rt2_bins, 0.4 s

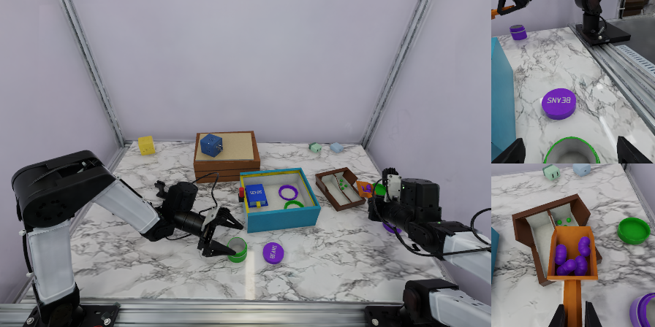R 285 -391 119, 84 0 -55, -6 -99 -9, 14. L 181 21 80, -22 -94 -27, -97 24 -5, 77. Camera -180 1 658, 76 -1 -64, 0 -100 1

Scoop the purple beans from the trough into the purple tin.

0 89 110 138 130 147 95 255 128 128 128 128 128 128 47
